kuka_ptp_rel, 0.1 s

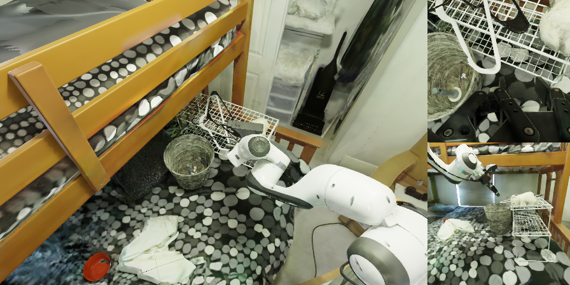R joints 25 -5 -13 -126 -37 156 -119, 648 115 424, 65 -10 -75, -31 -94 -14, 45. Camera 21 418 1213, 65 -19 -74, -28 -96 0

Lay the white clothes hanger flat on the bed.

PTP_REL {A1 0.00, A2 0.56, A3 0.11, A4 0.50, A5 -1.13, A6 0.44, A7 -0.40}
GRIP(45.3)
